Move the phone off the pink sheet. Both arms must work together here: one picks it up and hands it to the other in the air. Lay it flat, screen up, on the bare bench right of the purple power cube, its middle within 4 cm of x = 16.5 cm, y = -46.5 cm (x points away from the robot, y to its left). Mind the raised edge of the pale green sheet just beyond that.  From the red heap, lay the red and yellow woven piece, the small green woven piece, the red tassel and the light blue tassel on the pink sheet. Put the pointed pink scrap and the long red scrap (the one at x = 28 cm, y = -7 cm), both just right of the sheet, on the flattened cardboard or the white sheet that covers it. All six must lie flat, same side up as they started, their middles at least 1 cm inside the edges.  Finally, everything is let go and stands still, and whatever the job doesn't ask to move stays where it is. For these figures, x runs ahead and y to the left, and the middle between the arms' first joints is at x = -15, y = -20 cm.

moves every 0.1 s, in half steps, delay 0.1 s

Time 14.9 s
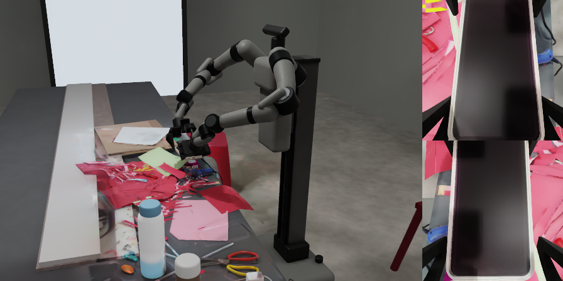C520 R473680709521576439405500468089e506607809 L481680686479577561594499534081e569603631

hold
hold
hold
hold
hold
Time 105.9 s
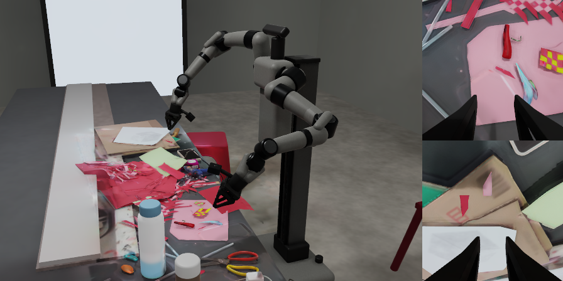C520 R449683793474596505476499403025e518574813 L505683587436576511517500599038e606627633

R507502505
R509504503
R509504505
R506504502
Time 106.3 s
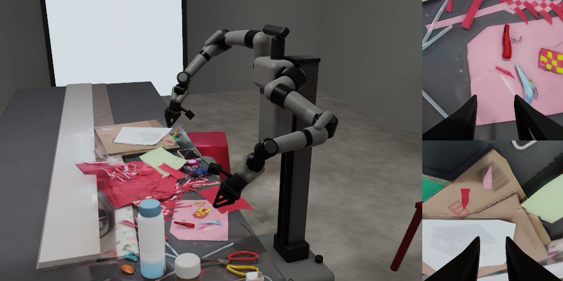C520 R449682794474596506475499403025e519572813 L505683587436576511517500599038e606627633

R504502501
hold
hold
hold
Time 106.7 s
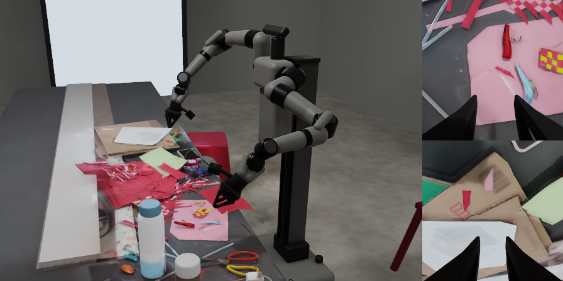C520 R449682794474596506475499403025e519572813 L505683587436576511517500599038e606627633

hold
hold
hold
hold
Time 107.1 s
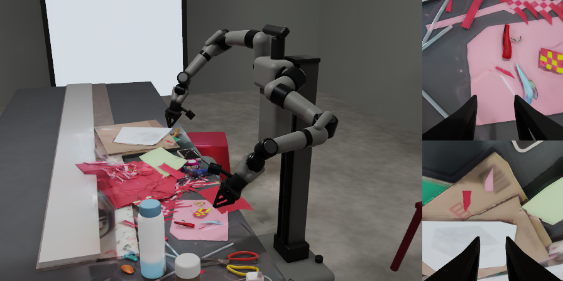C520 R449682794474596506475499403025e519572813 L505683587436576511517500599038e606627633

hold
hold
hold
hold
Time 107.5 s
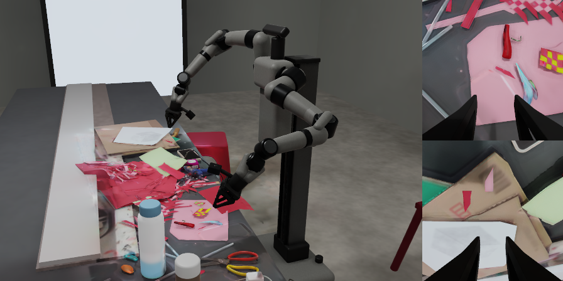C520 R449682794474596506475499403025e519572813 L505683587436576511517500599038e606627633

done
